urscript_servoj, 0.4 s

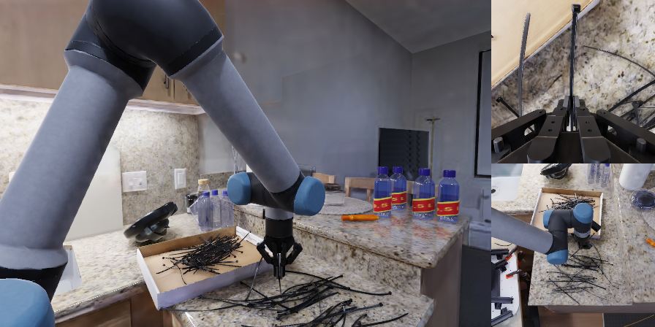R joints -182 -65 111 -136 -90 -44, 553 113 40, -1 0 -100, 67 -74 0, 4. Camera 43 -302 384, 68 73 -7, 73 -68 -2
servoj([-3.1800, -1.1422, 1.9421, -2.3653, -1.5707, -0.7710])
rq_move(242)

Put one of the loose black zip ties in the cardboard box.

servoj([-3.1799, -1.1889, 1.9205, -2.3020, -1.5707, -0.7708])
rq_move(255)
